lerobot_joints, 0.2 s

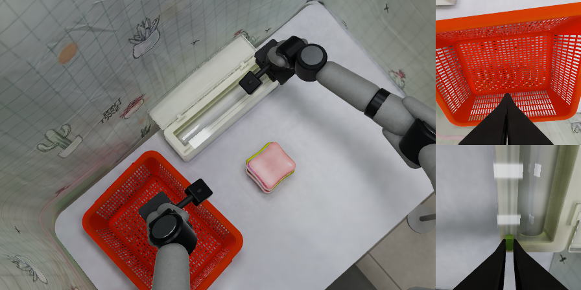R joints -39 28 -30 -66 -42 11 -81, 566 -265 88, 0 0 -100, 100 2 0, 9. L joints -94 36 -105 -88 36 29 -47, 429 174 188, 0 -1 -100, -100 1 0, 0. Camera 308 138 1245, 17 -14 -97, -64 -77 0
{"right_j1.pos": -38.7, "right_j2.pos": 27.8, "right_j3.pos": -29.9, "right_j4.pos": -66.3, "right_j5.pos": -41.8, "right_j6.pos": 11.0, "right_j7.pos": -81.1, "right_grip.pos": 10, "left_j1.pos": -94.2, "left_j2.pos": 36.2, "left_j3.pos": -105.3, "left_j4.pos": -87.9, "left_j5.pos": 35.5, "left_j6.pos": 28.5, "left_j7.pos": -46.9, "left_grip.pos": 0}

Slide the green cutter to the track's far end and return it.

{"right_j1.pos": -37.8, "right_j2.pos": 27.8, "right_j3.pos": -31.4, "right_j4.pos": -68.7, "right_j5.pos": -41.6, "right_j6.pos": 13.6, "right_j7.pos": -81.0, "right_grip.pos": 3, "left_j1.pos": -94.2, "left_j2.pos": 36.2, "left_j3.pos": -105.3, "left_j4.pos": -87.9, "left_j5.pos": 35.5, "left_j6.pos": 28.5, "left_j7.pos": -46.9, "left_grip.pos": 0}
